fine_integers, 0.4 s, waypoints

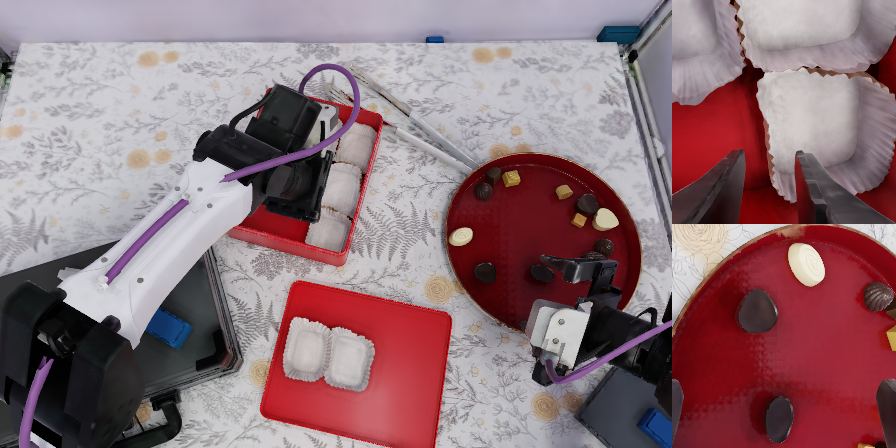R 270 -264 134, 54 62 -57, 82 -22 53, 88. L 424 26 60, 28 -31 -91, -36 -91 20, 21. Camera 146 -1 755, 34 -2 -94, -3 -100 1
27037,-26427,13393,-19349,-19097,-14168,8780,42390,2624,6049,27946,-4743,4827,2148

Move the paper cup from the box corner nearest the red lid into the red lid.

27021,-26420,13388,-19351,-19093,-14166,8780,42105,2564,2681,27948,-4748,4816,2204
